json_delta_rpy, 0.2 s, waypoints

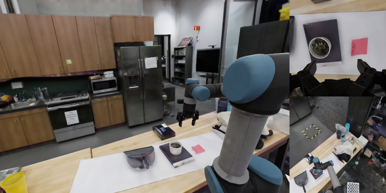R 299 299 210, -6 9 -99, 57 -82 -10, 85. Camera -549 255 677, 89 34 -30, 34 -94 -6

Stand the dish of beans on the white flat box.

{"done": true}
